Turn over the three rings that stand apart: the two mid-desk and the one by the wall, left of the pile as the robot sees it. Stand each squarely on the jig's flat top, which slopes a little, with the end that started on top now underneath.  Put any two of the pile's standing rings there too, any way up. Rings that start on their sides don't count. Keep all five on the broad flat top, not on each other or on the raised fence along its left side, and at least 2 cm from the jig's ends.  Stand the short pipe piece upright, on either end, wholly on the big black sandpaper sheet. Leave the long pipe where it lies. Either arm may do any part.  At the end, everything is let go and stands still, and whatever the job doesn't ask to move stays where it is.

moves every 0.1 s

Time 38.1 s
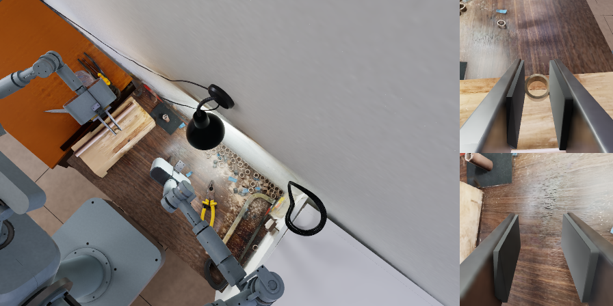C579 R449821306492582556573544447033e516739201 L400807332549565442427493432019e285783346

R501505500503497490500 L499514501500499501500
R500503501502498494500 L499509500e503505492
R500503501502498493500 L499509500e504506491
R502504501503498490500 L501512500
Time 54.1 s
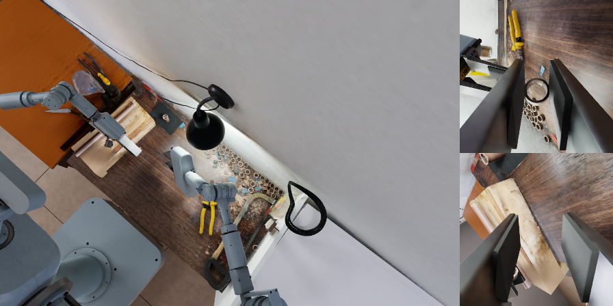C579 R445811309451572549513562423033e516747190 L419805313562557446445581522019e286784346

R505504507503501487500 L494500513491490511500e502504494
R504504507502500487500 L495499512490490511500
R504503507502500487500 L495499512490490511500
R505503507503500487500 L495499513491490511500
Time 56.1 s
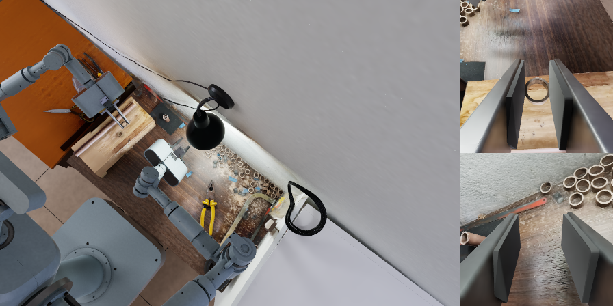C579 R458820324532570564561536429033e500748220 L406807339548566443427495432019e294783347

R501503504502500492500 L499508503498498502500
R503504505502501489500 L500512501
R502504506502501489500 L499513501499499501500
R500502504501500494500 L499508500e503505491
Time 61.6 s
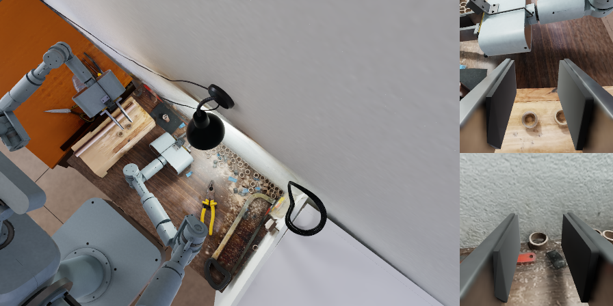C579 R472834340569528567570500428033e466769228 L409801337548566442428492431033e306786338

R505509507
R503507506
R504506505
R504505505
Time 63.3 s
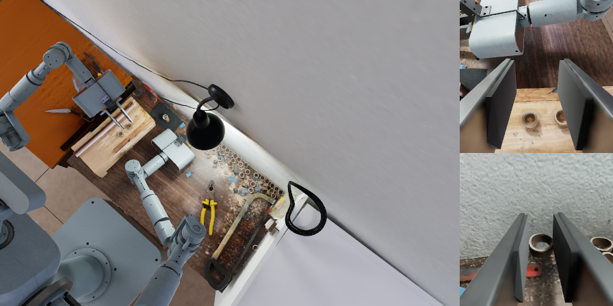C579 R473832343569527567570500428019e464770228 L409801337548566442428492431033e306786338

R497487498e506503494
R497487497e506503493
R498488496
R497487497
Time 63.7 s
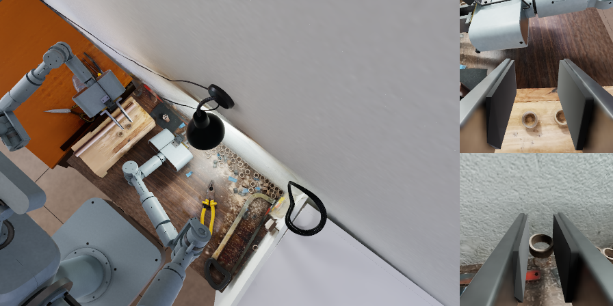C579 R471827342569527567570500429019e467770226 L409801337548566442428492431033e306786338

R497487498
R497488498
R498487497
R498487497
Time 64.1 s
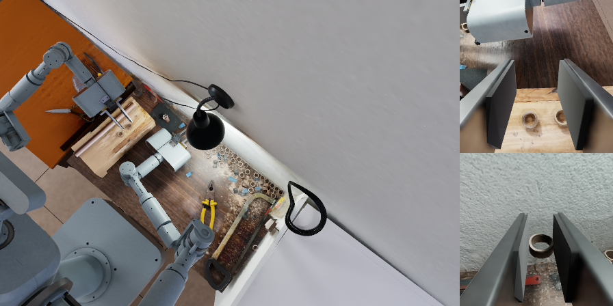C579 R470821340569527567570500429019e469769226 L409801337548566442428492431033e306786338

R498487498
R498491498
R499496500
hold
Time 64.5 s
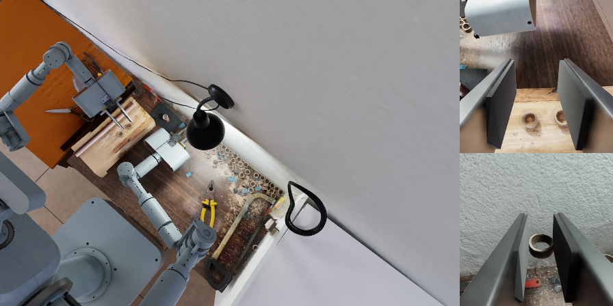C579 R469818340569527567570500429019e471769225 L409801337548566442428492431033e306786338

Re499504497
Re499504496
hold
hold
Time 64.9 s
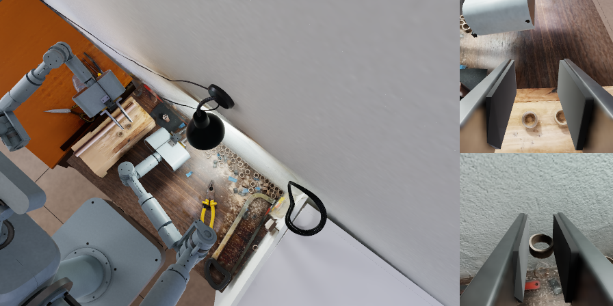C579 R470818340569527567570500428019e471769225 L409801337548566442428492431033e306786338

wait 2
R496497497503499501500 L501500499498498502500
R491494494505499502500 L501500499496497503500
R492494495505499502500 L501499499497498503500
R492494495505499502500 L501499499495497505500
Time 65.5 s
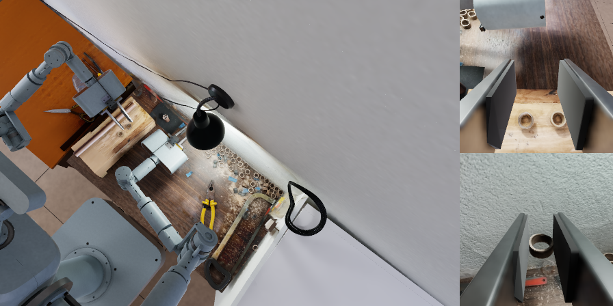C579 R466816338567524570571507430019e471771223 L409801337547566441432485428033e307786338

R491494494506499503500 L502499498493495506500
R490493494506499503500 L503500498493495506500
R495496496503500501500 L502500499496498503500
R495496496504499502500 L502499499495497504500e510500495
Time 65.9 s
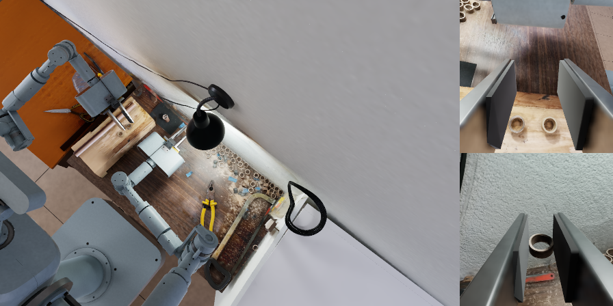C579 R463813336566521572571515431019e472772221 L410801336545564438438473427033e310786338

R492493495506499503500 L503499498492494507500e512500494
R491493494506499502500 L504498498492494507500
R490494494506499502500 L503499498492495507500
R490494494506499503500 L503499498491495507500
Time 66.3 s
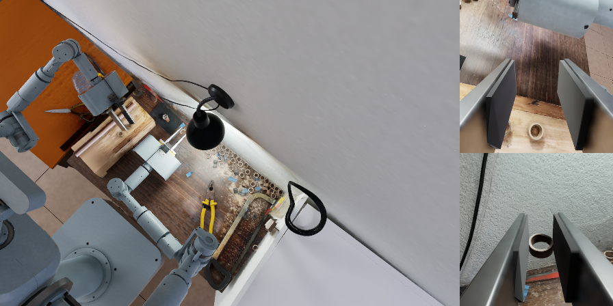C579 R459810334564517575571524434019e472773219 L411801335544561434448457426033e314785336

R491494494505499503500 L503499498492495507500
R492494494505499502500 L503499498492494507500
R491493494506499502500 L503499497491494508500
R492494495505499502500 L503499498492495507500
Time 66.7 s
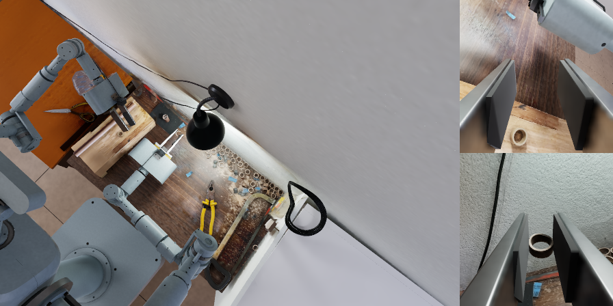C579 R455807331562513577571532438019e472775217 L412800334543557430461442429033e316785336

R492494495505499503500 L504499498492495507500
R491493494506499503500 L503499497491494508500
R493495495505499502500 L503499498493495506500
R492495495505499502500 L503499498492495507500
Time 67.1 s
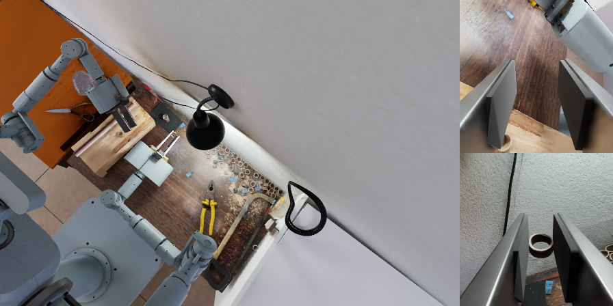C579 R452804329561508579571539442019e471776215 L414800333542553427474430434033e319784335

R491493494506499502500 L503499497490493509500
R493495496504499502500 L503499498493495506500
R493495496504500502500 L503499498492495506500
R491493494506500503500 L503499497489493509500
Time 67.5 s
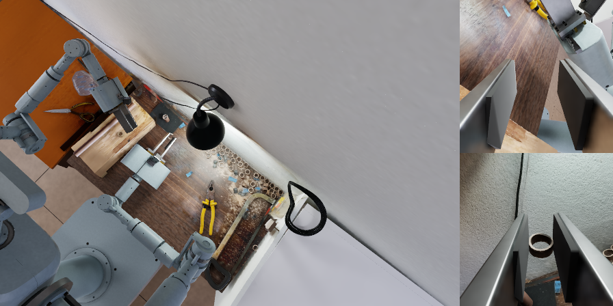C579 R449802327560504580570546445019e470777214 L415800332543548424489419443033e321784333

R493496496504499502500 L502500498493495506500
R493495496504499501500 L503500498493495507500
R491493494506499502500 L504499497489493510500
R494496496504499502500 L503499499493496505500
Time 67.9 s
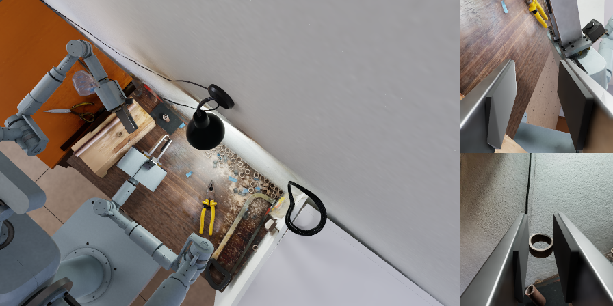C579 R446799325559500581569552450019e469779213 L416799331545543422504412453033e322785332

R495496497504499502500 L502499498493495506500
R492494495505499502500 L504499497489492510500
R491494494505499502500 L505499497488492510500e496501500
R491493494506499503500 L504499497488492511500e494502501
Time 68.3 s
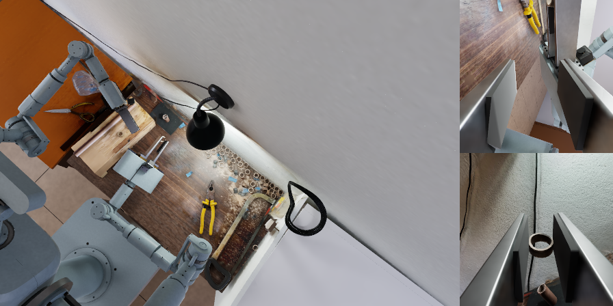C579 R443797323558495582568558455019e468780212 L419798330548537420521407470033e322785330

R491493495506499503500 L502500497488493511500
R492494495505499502500 L503500497488492511500
R493495495505500502500 L504499497488492511500
R492495495505500502500e493506495 L505499496488492510500
